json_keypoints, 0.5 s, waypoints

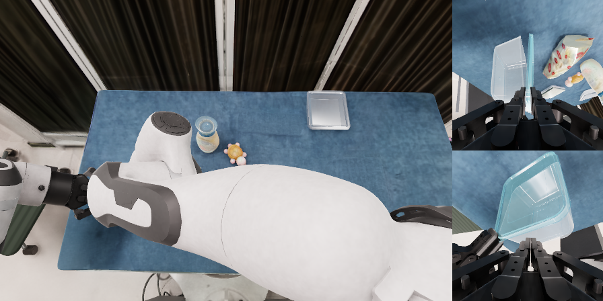R 325 223 149, -29 42 -86, -63 -76 -16, 2. L 356 280 141, 3 -72 -69, 96 -18 23, 7. Camera 189 -20 864, 39 2 -92, 3 -100 -1
{"right": {"points": [360.5, 171.8, 251.6, 332.2, 230.9, 150.5, 318.7, 214.5, 146.9]}, "left": {"points": [352.7, 366.4, 223.3, 368.9, 277.1, 143.6, 343.2, 282.0, 137.4]}}

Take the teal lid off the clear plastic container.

{"right": {"points": [357.4, 171.9, 242.7, 329.5, 231.4, 141.8, 316.8, 216.1, 138.3]}, "left": {"points": [373.6, 379.2, 247.6, 385.4, 290.4, 167.1, 366.3, 294.2, 162.6]}}
